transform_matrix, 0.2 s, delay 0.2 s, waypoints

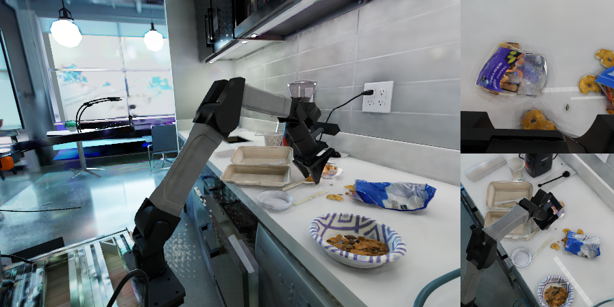R 532 -24 14, 51 -20 -84, -35 -94 0, 51. Camera -103 -444 283, 58 78 -23, 80 -60 -4
matrix: 0.784 -0.351 0.512 0.532 -0.291 -0.936 -0.196 -0.024 0.548 0.005 -0.836 0.014; gripper: 0.051

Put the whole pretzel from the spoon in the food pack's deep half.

matrix: 0.784 -0.347 0.515 0.529 -0.289 -0.938 -0.191 -0.024 0.549 0.001 -0.836 0.014; gripper: 0.050
